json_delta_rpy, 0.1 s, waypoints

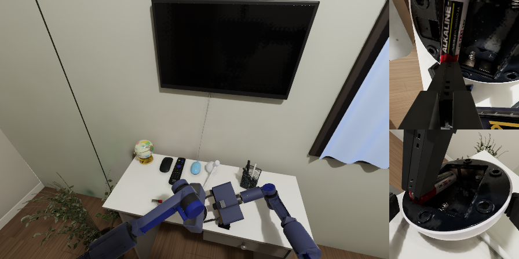R 463 -55 46, -11 93 -35, 85 27 46, 79. L 434 -46 54, 20 -27 -94, 96 -15 24, 0. Base. Camera 40 -3 783, 80 -2 -60, -2 -100 1

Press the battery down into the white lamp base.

{"right": {"position": {"x": -4.4, "y": -1.6, "z": -1.7}, "rotation": {"roll": -0.1, "pitch": 0.7, "yaw": 0.3}, "grip": 0.80}, "left": {"position": {"x": 3.0, "y": 2.5, "z": -2.1}, "rotation": {"roll": 1.2, "pitch": -0.1, "yaw": 0.5}}, "base": {"forward": -0.2, "left": 0.1, "turn_left": 0.0}}
